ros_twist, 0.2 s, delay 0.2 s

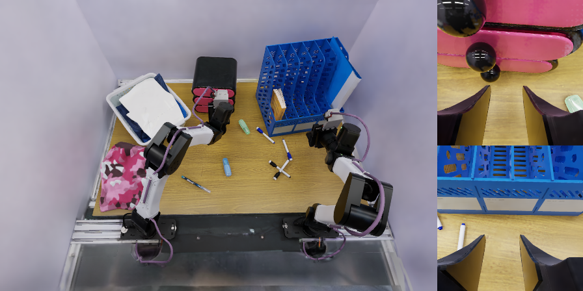R 359 -357 119, 90 16 -40, 19 -98 2, 42. L 503 33 68, 92 -1 -40, -1 -100 1, 40. Camera -170 42 962, 49 0 -87, -1 -100 0

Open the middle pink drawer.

right_twist: {linear: {x: -0.031, y: 0.117, z: -0.067}, angular: {x: 0.00, y: 0.18, z: 0.04}}
right_gripper: {position: 0.043}
left_twist: {linear: {x: 0.009, y: 0.007, z: 0.013}, angular: {x: 0.00, y: -0.06, z: 0.03}}
left_gripper: {position: 0.017}
